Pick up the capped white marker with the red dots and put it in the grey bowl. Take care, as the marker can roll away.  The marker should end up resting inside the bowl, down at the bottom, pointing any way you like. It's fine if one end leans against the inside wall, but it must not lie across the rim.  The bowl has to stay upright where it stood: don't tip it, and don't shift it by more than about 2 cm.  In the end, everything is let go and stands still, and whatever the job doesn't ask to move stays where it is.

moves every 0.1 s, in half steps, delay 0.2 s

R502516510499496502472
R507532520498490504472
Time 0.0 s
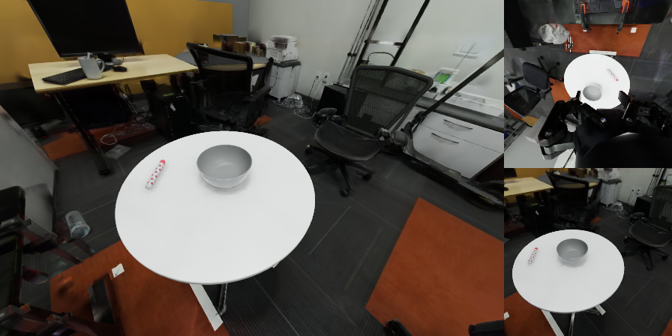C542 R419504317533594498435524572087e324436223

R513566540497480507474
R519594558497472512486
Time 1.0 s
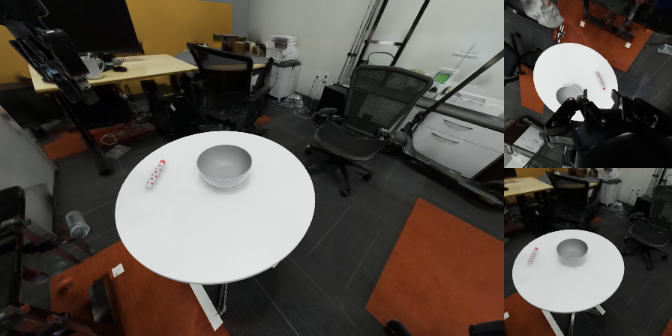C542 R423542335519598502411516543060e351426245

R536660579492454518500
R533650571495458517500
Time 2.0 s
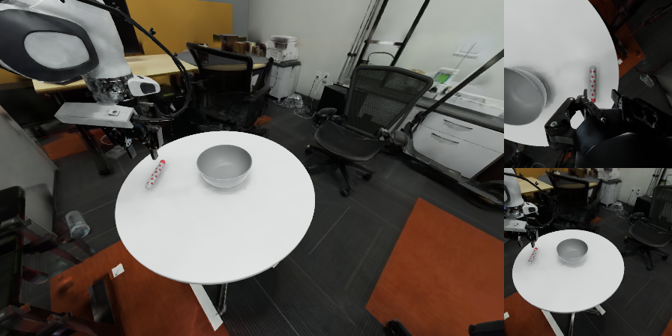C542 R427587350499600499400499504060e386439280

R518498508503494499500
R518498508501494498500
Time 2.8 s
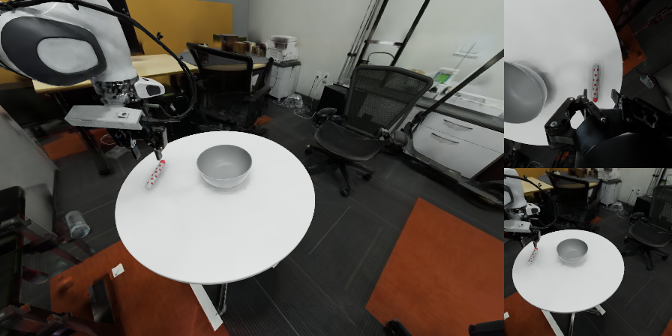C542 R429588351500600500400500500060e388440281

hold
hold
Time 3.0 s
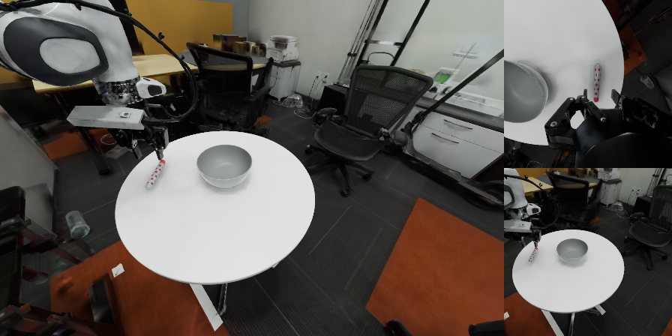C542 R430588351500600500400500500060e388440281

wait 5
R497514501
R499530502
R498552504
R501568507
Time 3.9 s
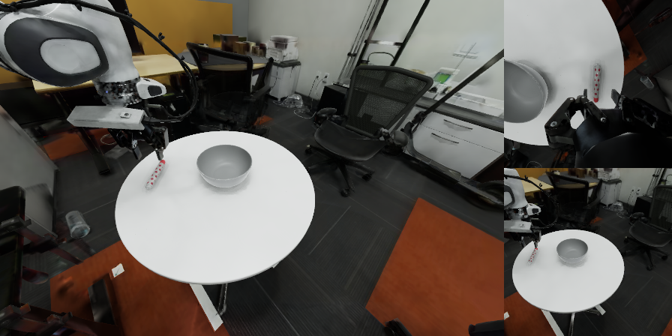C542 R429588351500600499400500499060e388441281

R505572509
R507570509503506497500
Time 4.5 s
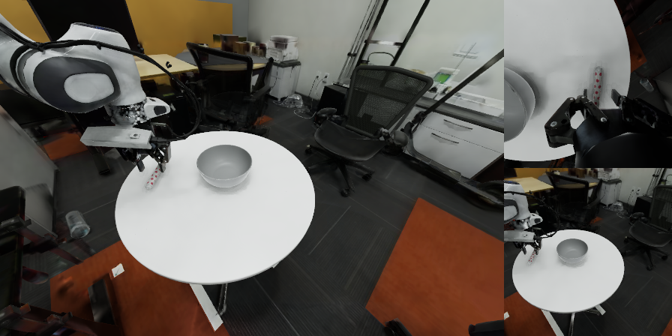C542 R428600350498600498400498498060e394447286

R507514509502506494500
R507510509502506494500
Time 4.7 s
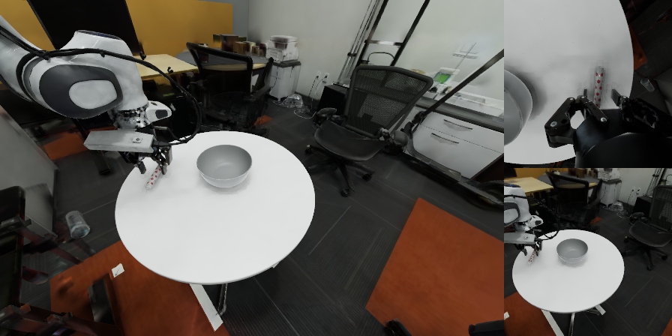C542 R429602351498600499400498498060e395448287

R507506509502506494500
R508506508502506494500
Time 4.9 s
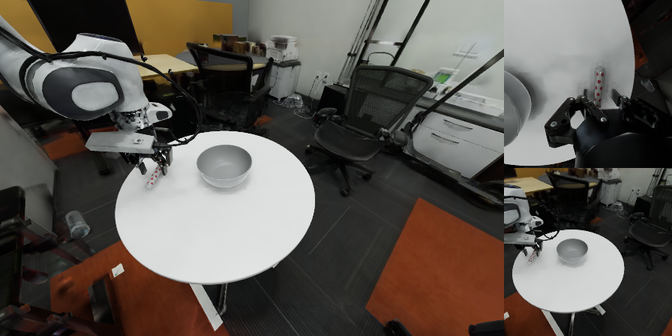C542 R429603351498600499400498498060e395449288

R506506507502506494460
R506506507503506497460
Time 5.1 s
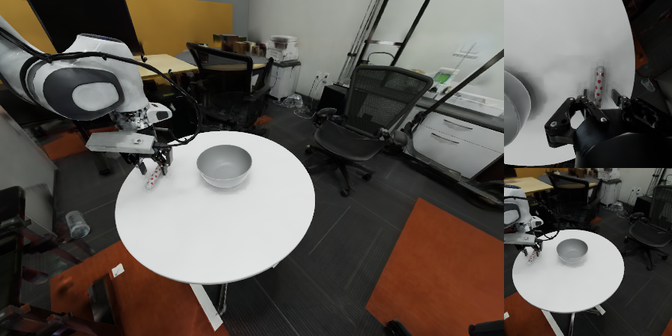C542 R429603351498600499400498498060e395449288

R502506505503504497460
R501504503501504498460
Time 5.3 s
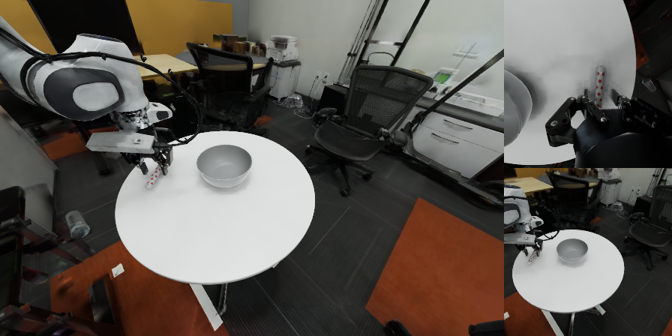C542 R429603351499600499400499498052e395449288

R502502501501502498463
R500500500500500500474
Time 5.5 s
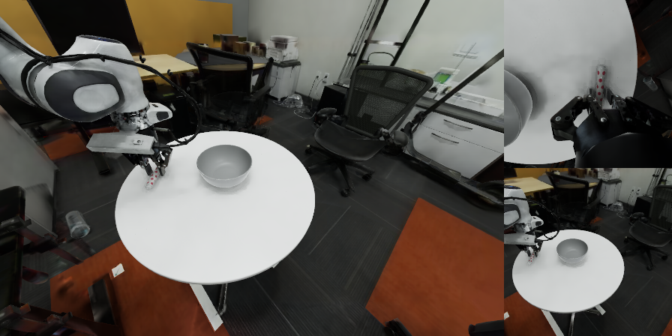C542 R429604352499600500400499500031e395449289

R500498500500500500483
R500498500500500500483
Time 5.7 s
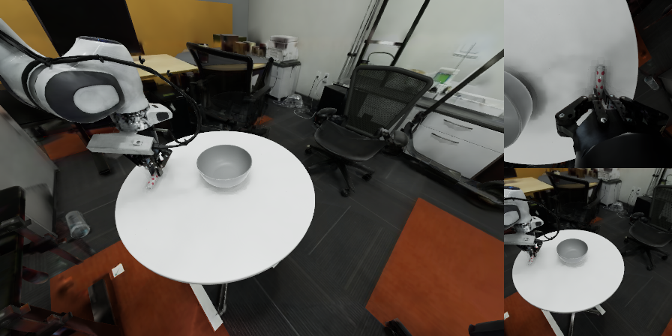C542 R429604352500600500400500500017e395449289

R500486500500500500483
R500474500
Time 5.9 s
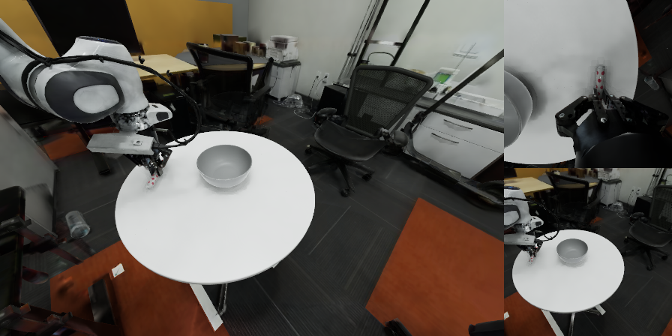C542 R429604352500600500400500500017e395449289

R504444500
R508416497
R513400495
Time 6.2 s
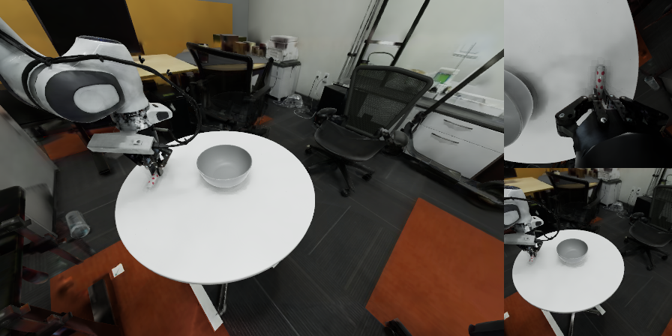C542 R430604352500600500400500500017e394449289

R516392489
R514408487
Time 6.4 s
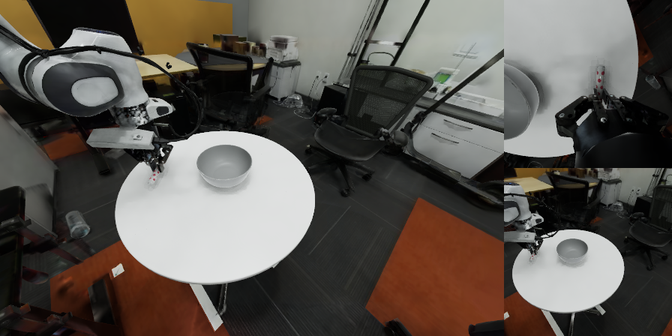C542 R431599353502600501400502500017e393447287

R511428485498498506490
R499456487499496508490
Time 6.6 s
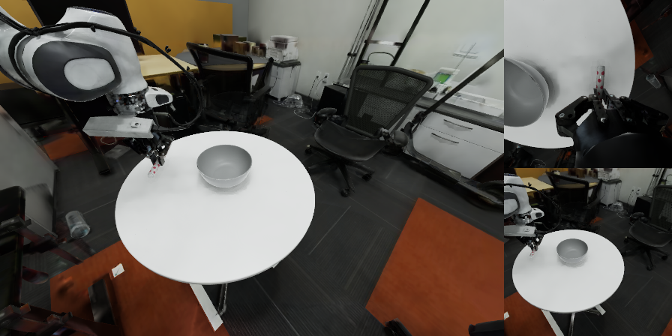C542 R434592354503600501400503501017e391444284

R492476488499496508490
R487488490499496508490
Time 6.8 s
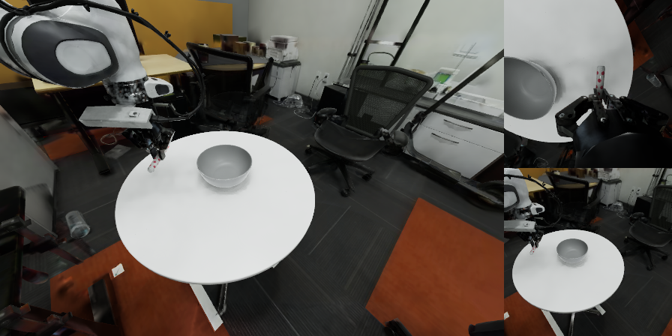C542 R436587353503600500400503502017e389442282

R487490490499496508490
R487490490499496508490
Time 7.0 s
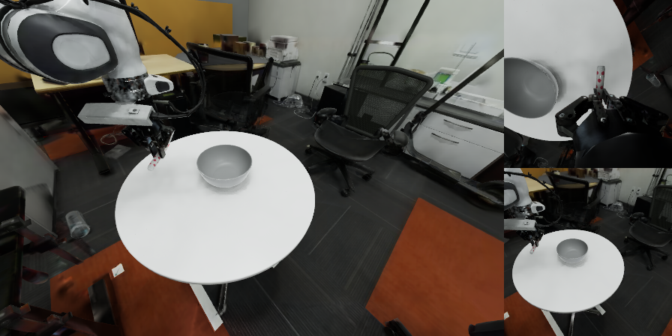C542 R436586353503600500400503502017e389441281

R487490490499496508490
R491490492499496506490
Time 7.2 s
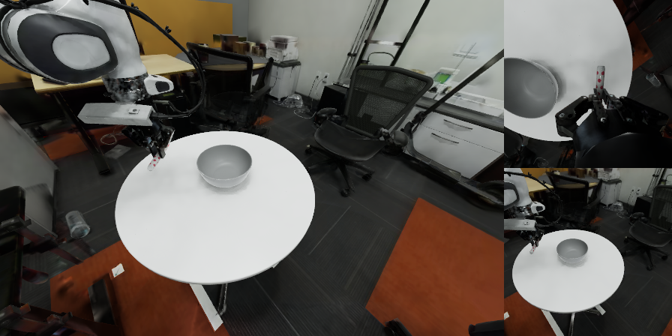C542 R436586353503600500400503502017e389441281

R494490493
R497492497
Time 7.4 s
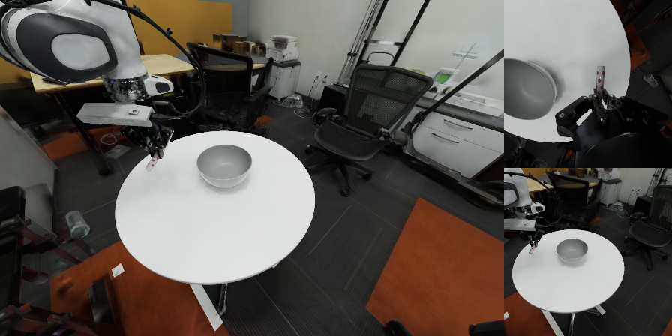C542 R435586353501600500400501502017e389441281

R497496497
hold
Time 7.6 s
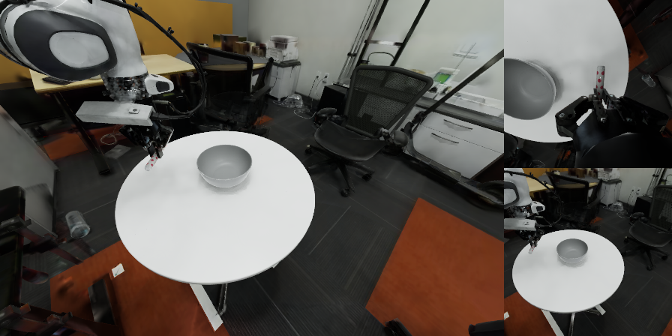C542 R435585352500600500400500501017e389440280

R497502497
R497502497
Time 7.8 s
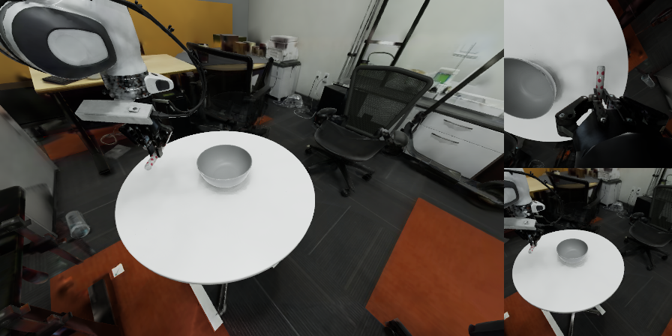C542 R435585352500600500400500501017e389440280

hold
hold
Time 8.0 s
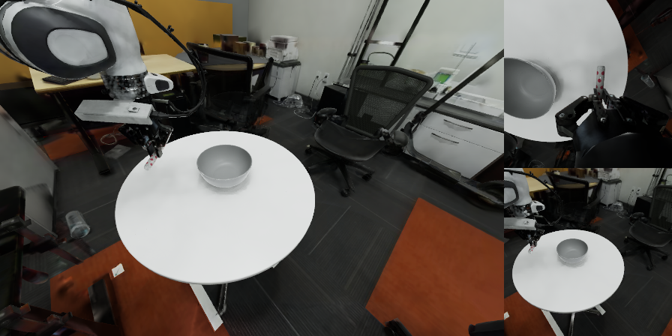C542 R434585352499600500400499500017e389440280

hold
hold
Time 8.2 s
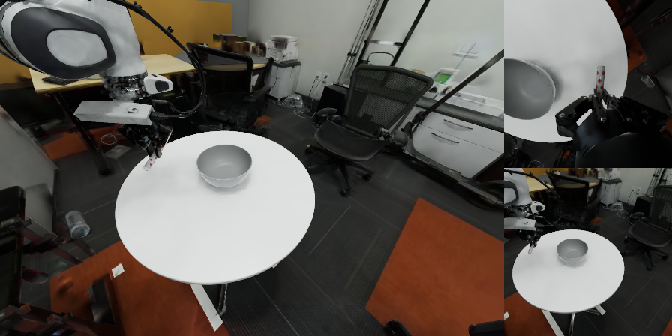C542 R434585352499600500400499500017e389440280

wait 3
R521490502
R540478504
R581466504
R614460508
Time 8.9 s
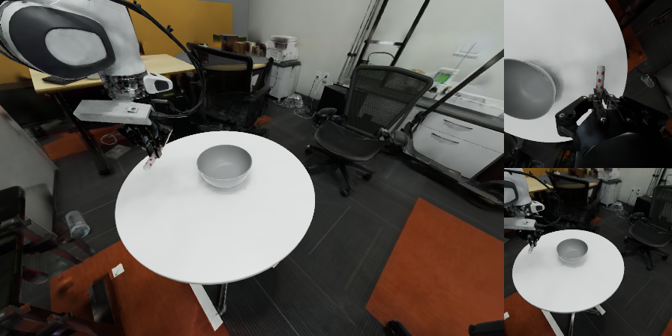C542 R435585352500600500400500501017e389440279

R651470508
R675484512
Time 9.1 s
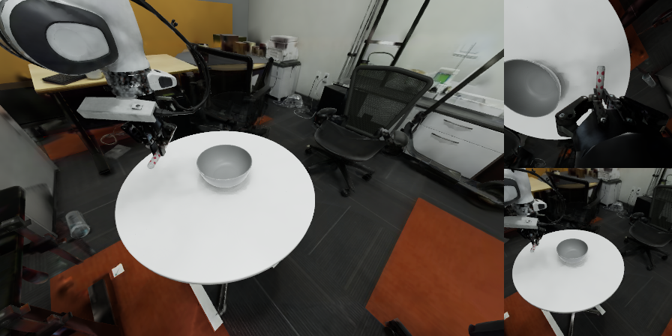C542 R439582352500600501400500501017e389440278

R680508516
R678526522
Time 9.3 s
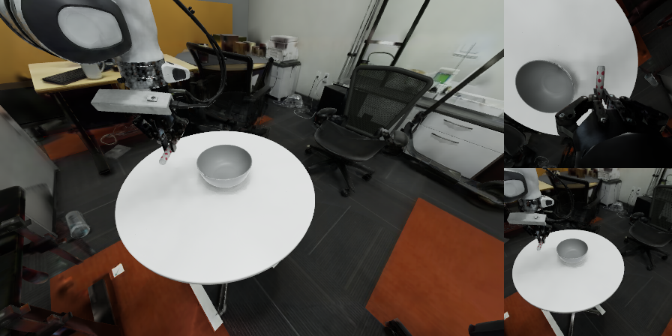C542 R450577351501600501400501501017e392440277

R655554525
R634572527
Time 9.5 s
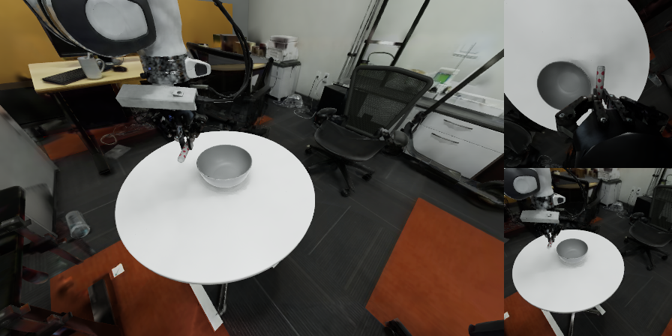C542 R462575351502600501400502501017e396443277

R596592524
R569604523
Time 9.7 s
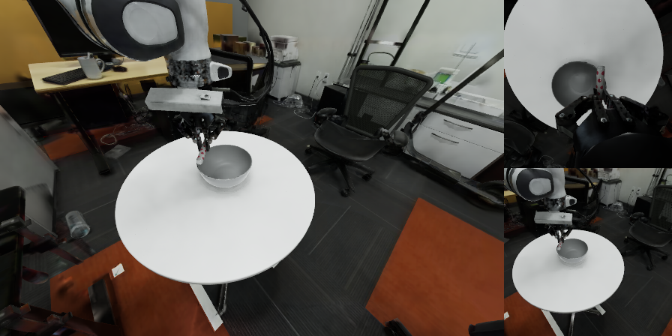C542 R473577351501600501400501501017e402448279

R542600518
R530590517
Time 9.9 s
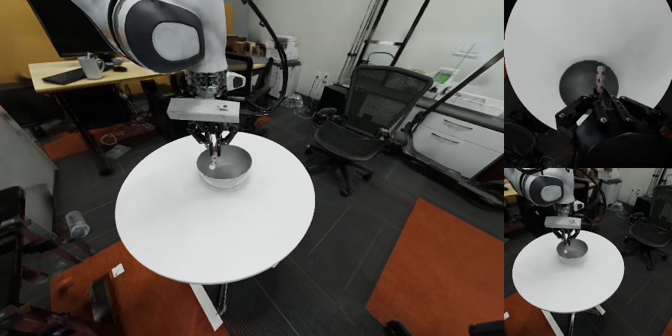C542 R480582352500600501400500501017e407453281

R526570516
R525556513
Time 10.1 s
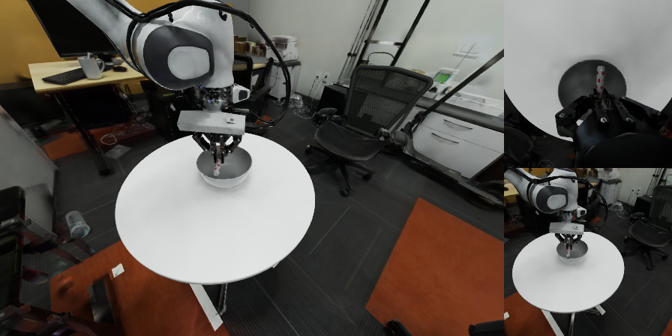C542 R481589352499600501400499502017e410458283

R526542511498496495490
R525532508498496495490
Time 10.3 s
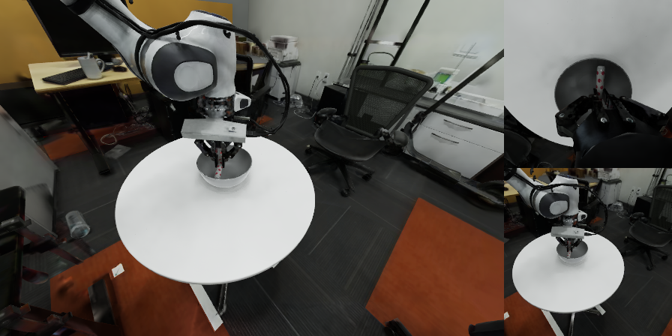C542 R481593353498600501400498502017e412461284

R523526508498496495490
R521522507498498495490
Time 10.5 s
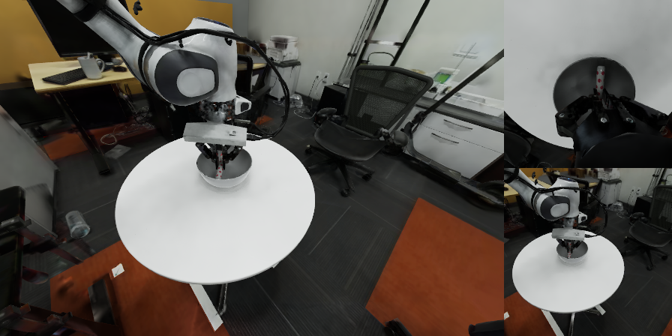C542 R481595353498600501400498502017e412462285

R521520507498498495490
R519520506498498495490
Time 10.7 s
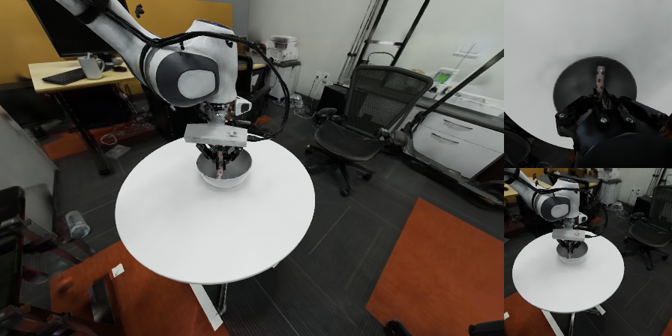C542 R482595353498600501400498501017e413463285

R520520504497498497490
R518520503495498496490
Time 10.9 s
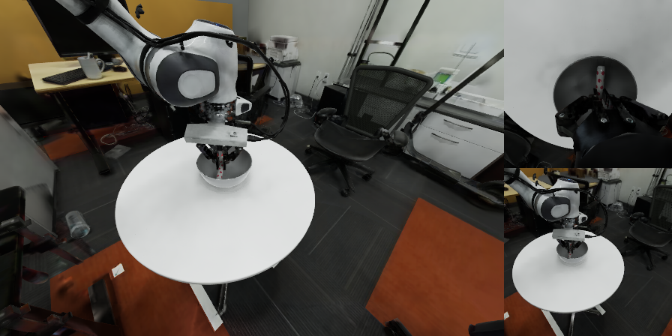C542 R482595353498600501400498501017e413463285

R514516504
R507510505
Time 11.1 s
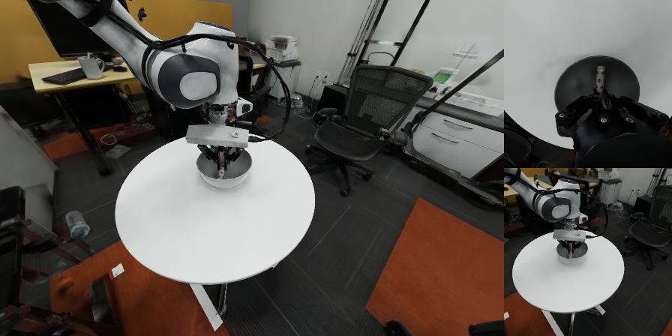C542 R483596353498600501400498501017e413464285

R500502504
R499496502
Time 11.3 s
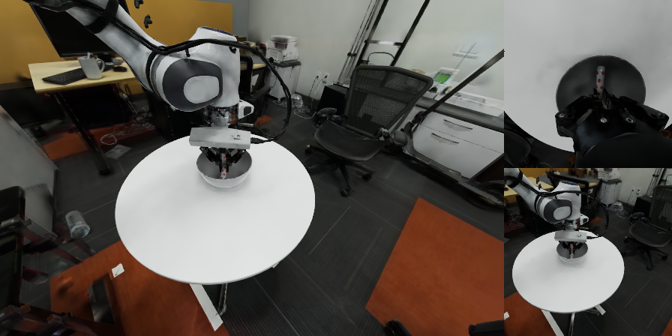C542 R484598353499600500400499500017e414465286

R499494497
R498494495
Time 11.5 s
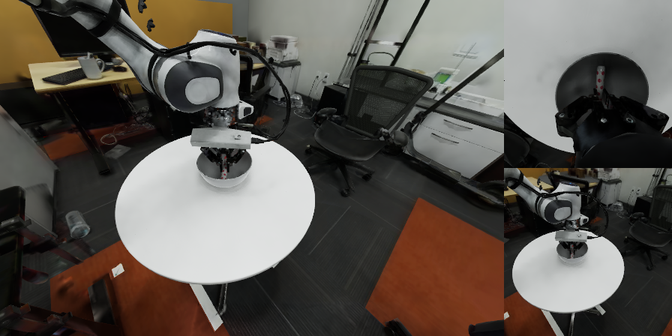C542 R484599354500600500400500499017e414466287

R496496494
R496496494
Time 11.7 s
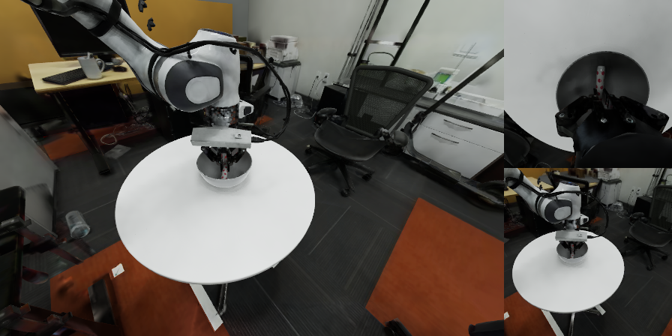C542 R485598355500600500400500499017e414466287

R495496496
R495496496
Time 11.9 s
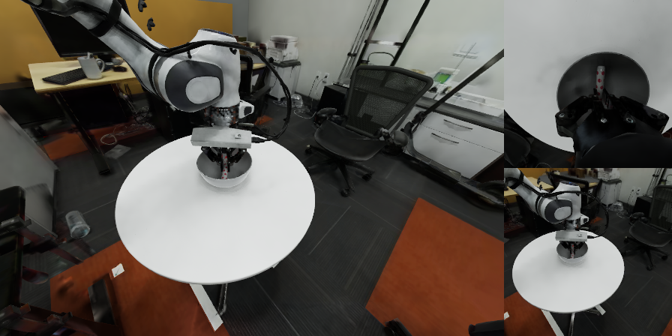C542 R485598354500600500400500500017e414466287

R495496496
R495496496
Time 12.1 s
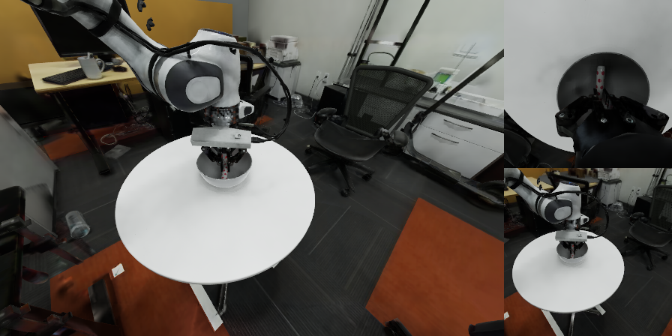C542 R485598354500600500400500500017e414466287

R495496496
R495496496
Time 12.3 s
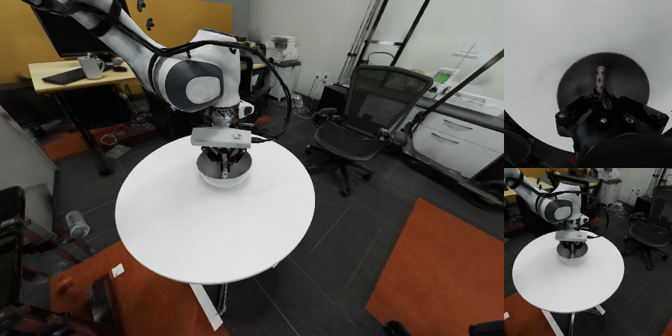C542 R485598354500600500400500501017e414466287

R495496496
R494496498
R494498498
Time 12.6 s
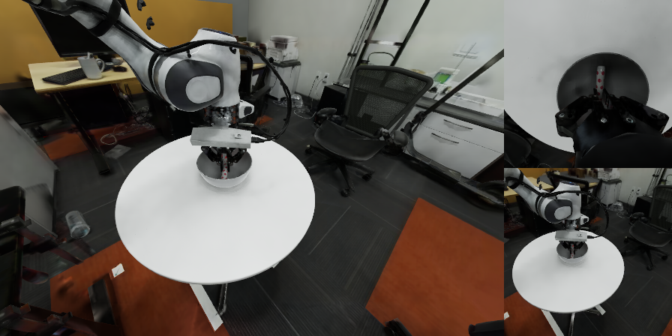C542 R485598354500600499400500501017e414466287

R496500498
R496500498
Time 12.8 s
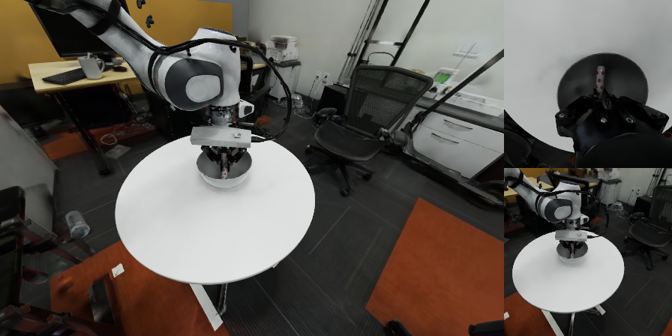C542 R485598354500600499400500501017e413466287

hold
hold
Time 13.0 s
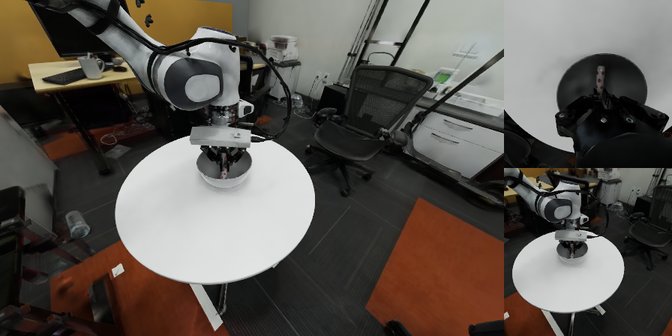C542 R484598354500600499400500501017e413466287

hold
hold
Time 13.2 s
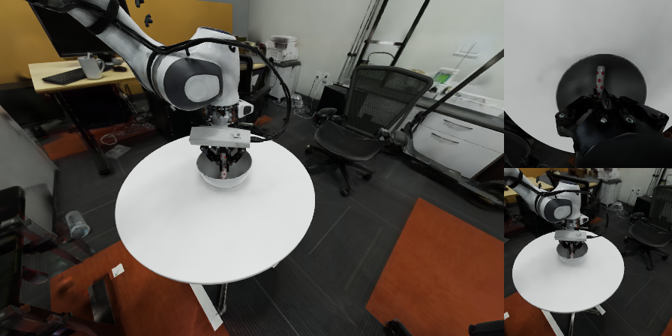C542 R484598354500600499400500501017e413465287

hold
R501500503502500501527
R501500503502500501527
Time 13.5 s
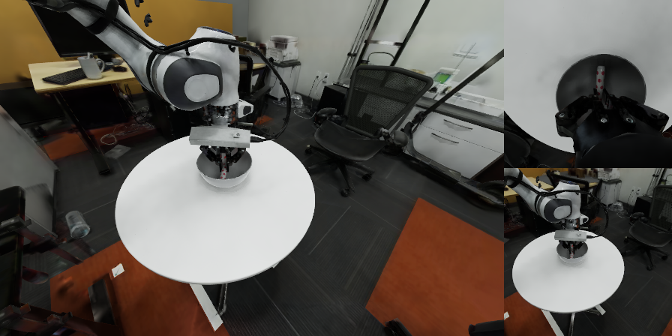C542 R484598354500600499400500501017e413465287

R501500503502500501527
R501500503502500501518
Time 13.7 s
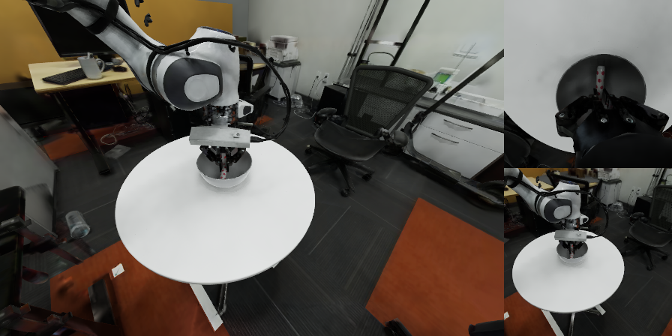C542 R484598354500600499400500501021e413465287

R502486501502500501508
R502474501
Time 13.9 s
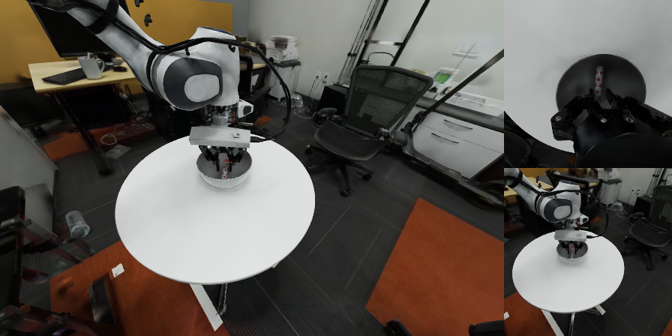C542 R484598354500600499400500501040e413465287

R500440500
R496410498
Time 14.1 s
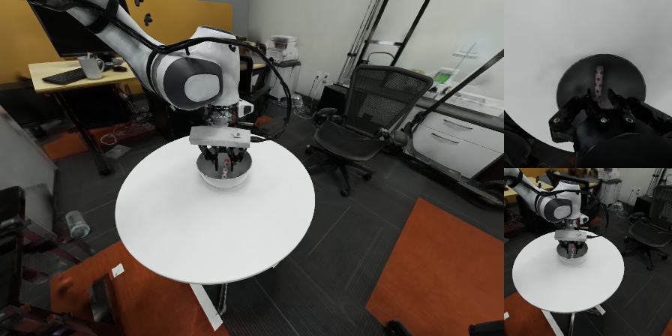C542 R484597354500600500400500501044e413465286

R493380497499498502516
R491364496499498502516
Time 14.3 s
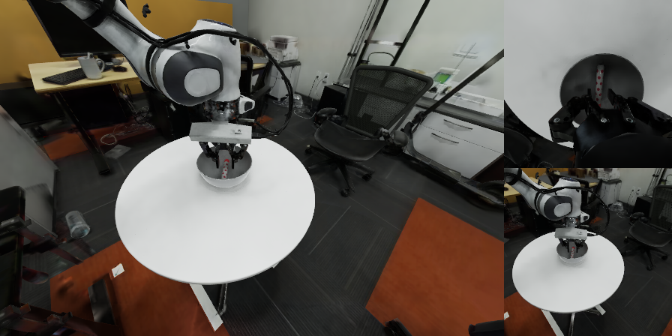C542 R485594354500600500400500501044e413463286

R489376495499498502514
R487396494
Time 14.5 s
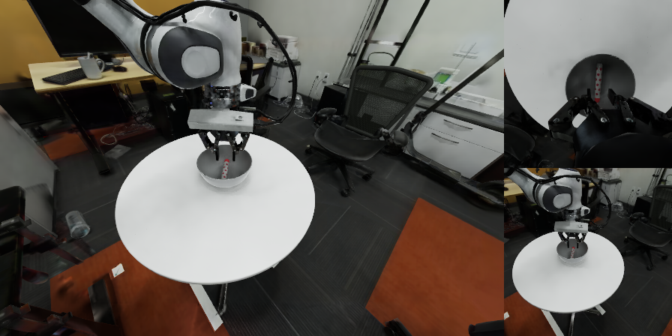C542 R486585355501600500400501501051e410459284

R487440494
R487476494
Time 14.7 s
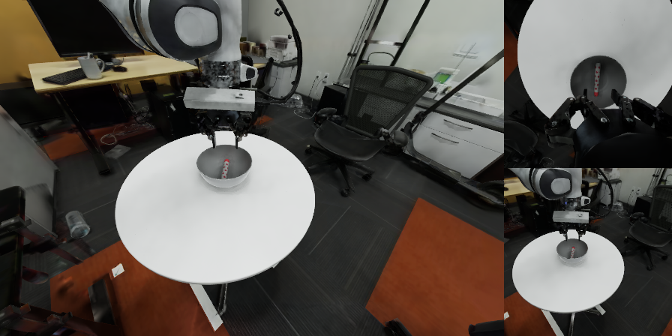C542 R486574354501600499400501501060e408455282

R488500497
R489508500
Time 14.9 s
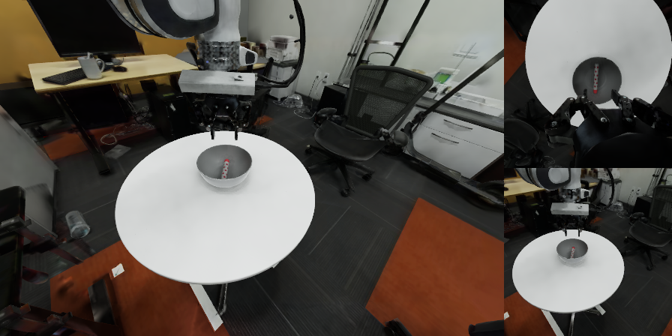C542 R486569354502600499400502500060e406452281

R492508503
R495504507
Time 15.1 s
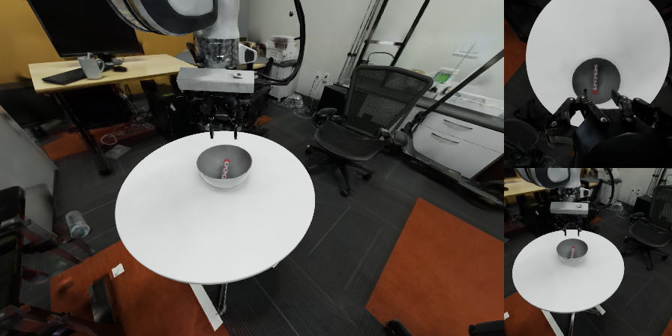C542 R485568353502600499400502500060e405451280

R496502505
R498502506
